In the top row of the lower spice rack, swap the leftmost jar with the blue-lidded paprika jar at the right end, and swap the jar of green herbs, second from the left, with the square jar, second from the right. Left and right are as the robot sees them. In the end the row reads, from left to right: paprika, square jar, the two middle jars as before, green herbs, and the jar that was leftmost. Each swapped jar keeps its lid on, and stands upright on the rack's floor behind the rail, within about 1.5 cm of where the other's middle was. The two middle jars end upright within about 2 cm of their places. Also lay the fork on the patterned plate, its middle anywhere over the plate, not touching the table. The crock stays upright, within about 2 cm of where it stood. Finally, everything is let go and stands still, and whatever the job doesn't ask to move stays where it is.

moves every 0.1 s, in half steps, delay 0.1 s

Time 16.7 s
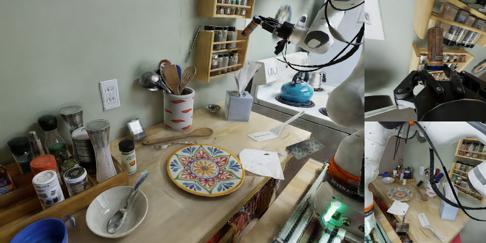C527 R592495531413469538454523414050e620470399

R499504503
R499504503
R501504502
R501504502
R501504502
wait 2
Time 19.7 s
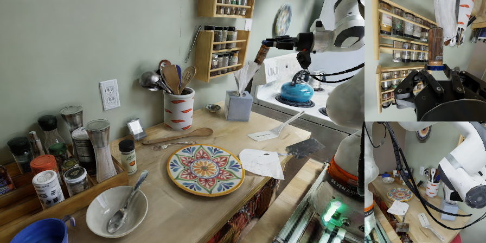C527 R593521488404509525477516404050e622458372

R480532420498494494490
R474534420498494494490
R469538418498494494490
R459546411496492495490
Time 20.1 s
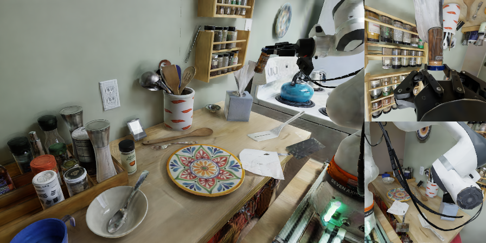C527 R591528478403514520482513403050e622458369

R463536425498494496490
R456536425498492496490
R451540423498492496490
R447546418498490494490
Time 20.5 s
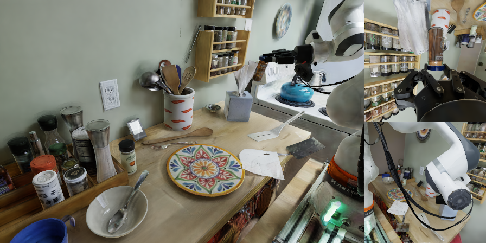C527 R587534471403516515486511401050e622457366

R454536430498492496490
R452536429498492496490
R448538431498492496490
R441544425498492494490
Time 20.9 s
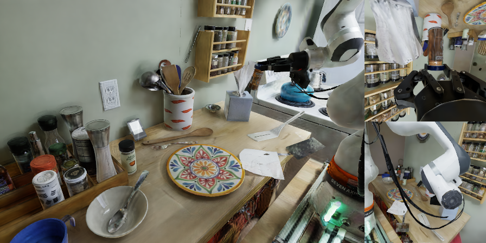C527 R580543462402520509493508401050e621457365

R449534434498494496490
R447536433498492496490
R443536435499492498490
R437544431498490496490
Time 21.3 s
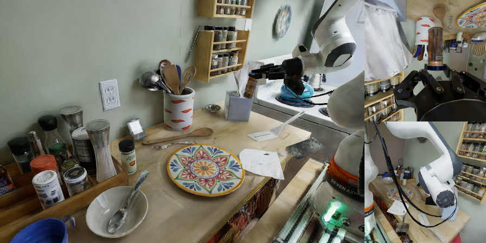C527 R574549456403522504497505400050e620457364

R448534441499494498490
R444536443499494498490
R441538446500494500490
R432544446500494500490
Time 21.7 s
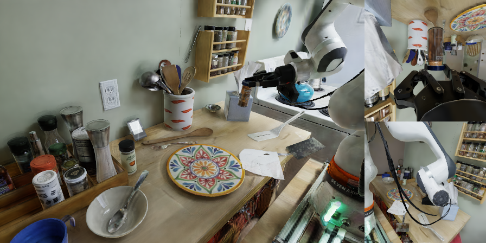C527 R566556449403525498503503400050e619457364

R443534456
R440540458501496502490
R438544458498496501490
R431552457498496501490
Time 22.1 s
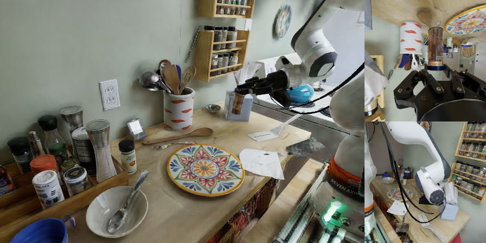C527 R557563443404527492509502400050e617457366

R442542463
R440546464498498501490
R440550464498496501490
R433556463498496501490
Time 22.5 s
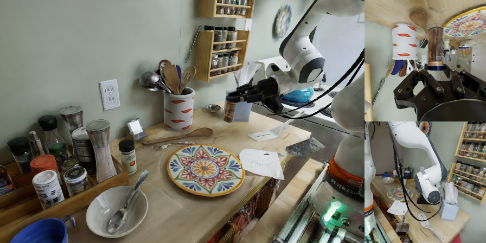C527 R549569439405528488512500401050e615458370

R449544469
R452552472500496500490
R461552479500496500490
R463548485500496500490
